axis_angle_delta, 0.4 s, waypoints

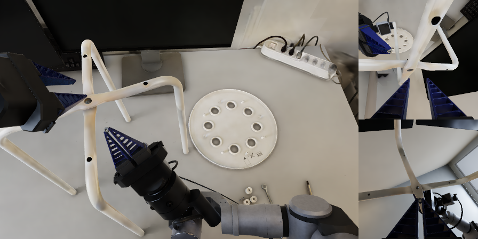R 365 149 381, 56 52 64, -47 84 -28, 9. L 405 188 473, 46 -41 -79, 80 57 18, 33. Camera 151 28 838, 46 -3 -89, -7 -100 0

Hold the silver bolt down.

right position: 1.4 1.4 1.5; rotation: 0.72 0.68 0.12 16.6; gripper: 0.0
left position: 0.0 0.0 0.1; rotation: 0.76 -0.63 0.11 0.2; gripper: 3.4
